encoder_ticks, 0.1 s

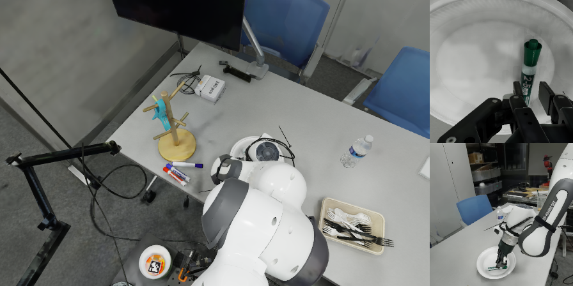R joints -18 39 24 -124 -10 179 -29, 625 109 42, 31 24 -92, -61 79 0, 26. Camera 120 -36 1068, 43 26 -87, 51 -86 0
1838,2489,2317,636,1930,4081,1714,26

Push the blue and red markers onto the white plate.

1770,2409,2393,564,1921,4043,1684,59
